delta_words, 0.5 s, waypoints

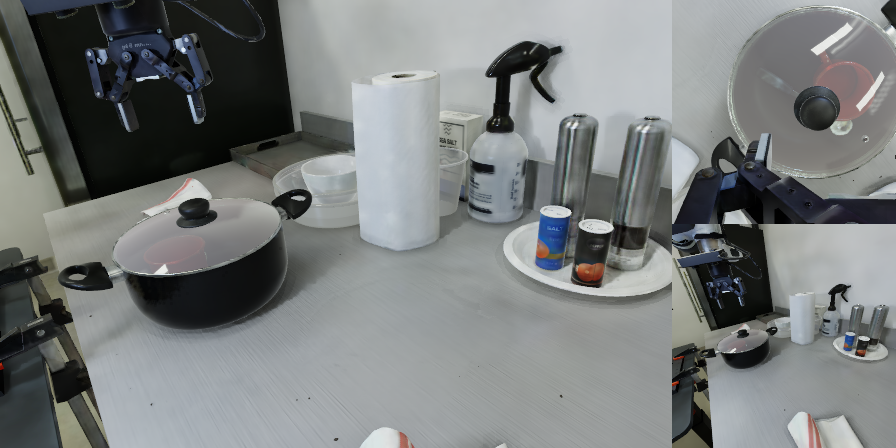R -234 113 572, 3 100 0, -100 3 9, 87. Camera 384, -4 43 90, 100 10 0

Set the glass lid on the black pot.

R up 3 away 1 ccw 1 tipleft 1 open 1
